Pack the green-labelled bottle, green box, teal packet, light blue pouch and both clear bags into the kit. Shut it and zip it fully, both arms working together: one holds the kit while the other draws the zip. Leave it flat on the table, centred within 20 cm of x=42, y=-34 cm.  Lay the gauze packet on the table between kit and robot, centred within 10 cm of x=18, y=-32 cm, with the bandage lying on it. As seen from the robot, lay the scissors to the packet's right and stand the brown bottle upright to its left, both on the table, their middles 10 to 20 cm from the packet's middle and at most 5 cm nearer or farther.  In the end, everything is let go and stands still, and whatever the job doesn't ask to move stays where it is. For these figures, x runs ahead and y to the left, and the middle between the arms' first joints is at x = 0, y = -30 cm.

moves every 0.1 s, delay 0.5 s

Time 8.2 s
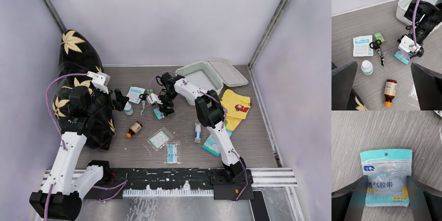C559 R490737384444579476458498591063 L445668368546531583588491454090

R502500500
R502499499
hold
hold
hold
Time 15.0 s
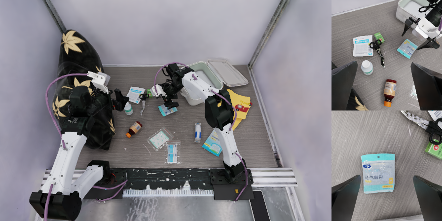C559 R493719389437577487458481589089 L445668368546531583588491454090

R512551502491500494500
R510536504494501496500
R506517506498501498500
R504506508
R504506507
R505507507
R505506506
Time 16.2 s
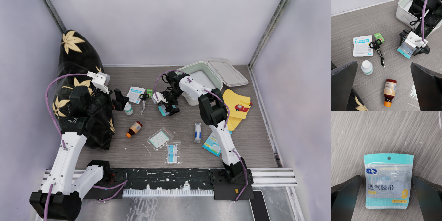C559 R496736388443579477454493588089 L445668368546531583588491454090

R504505502
R504505502
R504505502
R503505502
R503505501
R503502501
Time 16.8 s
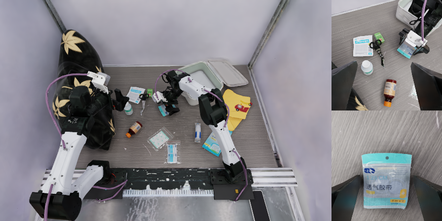C559 R495736388442578477454493589089 L445668368546531583588491454090

R504499500
R504500500
R503501501
R503501501500500498460
R503501501500500498460
R502500501500500499460
R500499501501500499460
R500499501501500499460
R500499501501500499460
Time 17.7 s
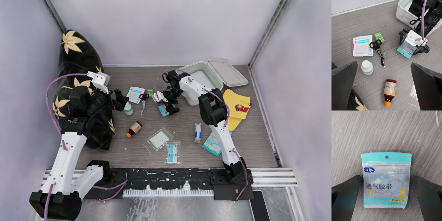C559 R496737388443578476455494589077 L445668368546531583588491454090

hold
hold
hold
hold
hold
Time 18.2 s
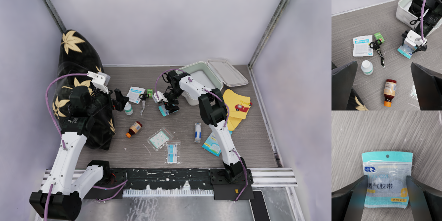C559 R497737388443579476455494589064 L445668368546531583588491454090

hold
hold
hold
R501475499504500503490
R502451498508500506490
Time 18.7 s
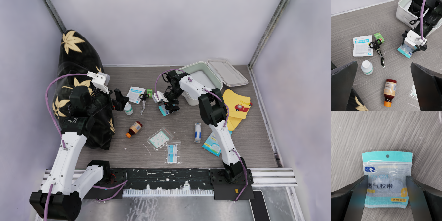C559 R497737389444579477455494589064 L445668368546531583588491454090

R503423498514501509490
R503395499520501513490
R512391521521510514490
R524404541519520514490
R532440550510533510490
R534467552502543508490
R527475547498548510490
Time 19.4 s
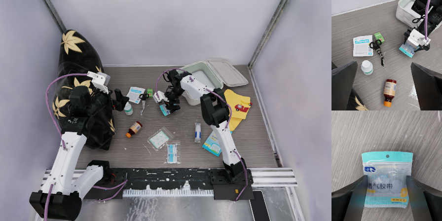C559 R499727388443580482455488589064 L445668368546531583588491454090

R521473542498550513490
R520468541499551518490
R522462544501552521490
R524456547503552524490
R525454549505552527490
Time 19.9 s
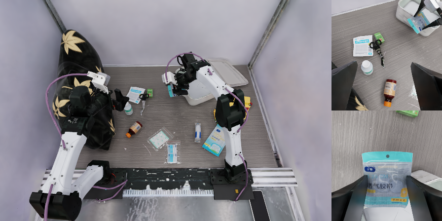C559 R512709406438577517491472596064 L445668368546531583588491454090

R525454550507550529490
R526456552508549531490
R525476553507538524490
R524500555504527518490
R511536541497515510490
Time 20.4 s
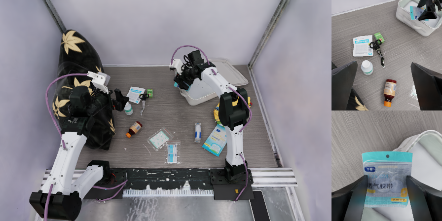C559 R521709421449571548552481583064 L445668368546531583588491454090

R500564526492507505490
R492563511491503503490
R486544509495500503490
R485513513501500504490
R484492515505499504490
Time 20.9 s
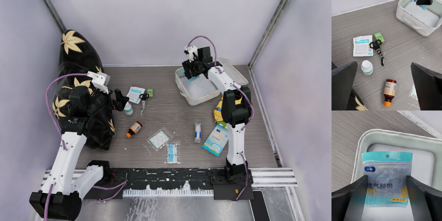C559 R533710439463562569586494551064 L445668368546531583588491454090

R486490510504499504490
R486490506504498504490
R487490504503498504490
R487490503503498504490
R487490503503499504490
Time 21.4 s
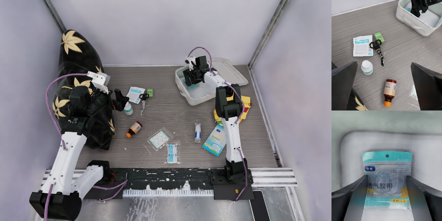C559 R534734441467572561588499548064 L445668368546531583588491454090

R487490504503499504490
R488490504503499503490
R490490504503499503490
R494491504503499502490
R497492504503499502490
R500493504
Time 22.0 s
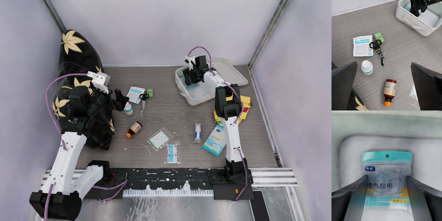C559 R534734442467571562588499547064 L445668368546531583588491454090

R501494502
R501496501
R502496501
R503497501
R503497501
